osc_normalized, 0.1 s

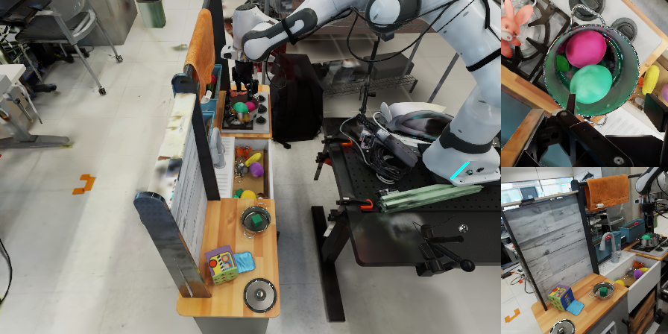R 662 -381 158, 0 2 -100, -62 78 2, 75. Camera 620 634 895, 1 -64 -77, -100 -3 1

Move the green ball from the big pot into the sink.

[0.002, 0.001, 0.001, 0.005, -0.001, -0.001, -0.70]
